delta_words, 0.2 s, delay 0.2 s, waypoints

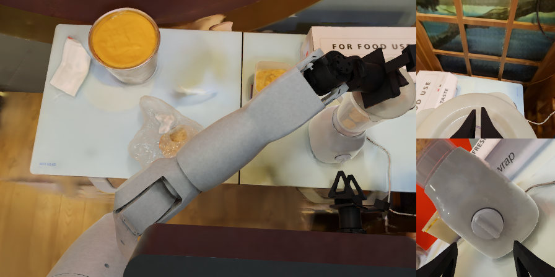R 389 1070 186, 2 5 100, 67 74 -5, 55. L 402 736 327, 88 46 11, 12 0 -99, 5. Camera 1150, 0 96 27, 100 0 0

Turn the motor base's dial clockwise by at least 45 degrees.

R right 0 tipaway 0 open 1 L left 1 down 4 away 1 tipleft 1 open 1
